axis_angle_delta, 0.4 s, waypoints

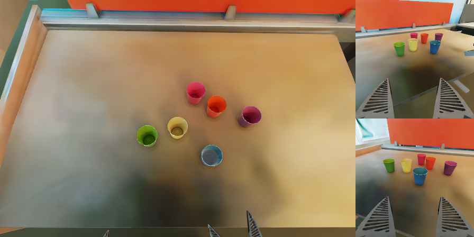R 568 -170 123, 82 25 -51, 30 -96 0, 119. L 508 143 121, 79 -34 -50, -39 -92 0, 119. Base. Camera 650 11 803, 36 -3 -93, 0 -100 3

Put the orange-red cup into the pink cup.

right position: 9.0 0.2 6.1; rotation: 0.05 -0.98 -0.19 0.5
left position: 4.1 -0.5 6.2; rotation: -0.09 -1.00 0.00 0.3
